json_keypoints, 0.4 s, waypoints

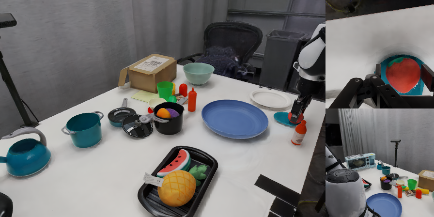R 372 -271 31, 0 0 -100, 12 99 0, 62. Camera 315 577 500, 57 -63 -53, -75 -66 -2
{"arm": {"points": [371.6, -271.7, 151.3, 367.2, -312.2, 31.1, 376.8, -230.3, 31.5]}}

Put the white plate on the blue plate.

{"arm": {"points": [370.6, -269.8, 201.4, 367.2, -310.0, 81.0, 375.0, -227.9, 81.7]}}
